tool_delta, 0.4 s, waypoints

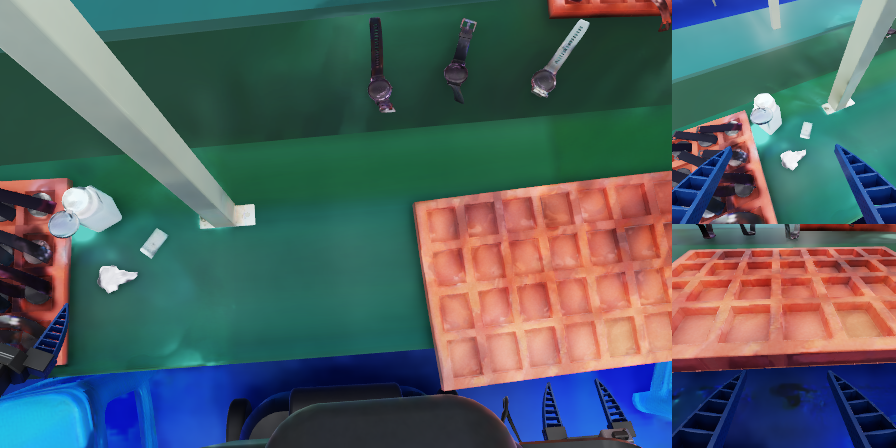R 409 1029 -101, -7 43 90, 100 0 7, 79. L -426 801 37, 24 56 79, 95 2 -30, 102. Camera 1040, 0 98 18, 100 0 0

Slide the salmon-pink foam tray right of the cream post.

R509520500501491500517
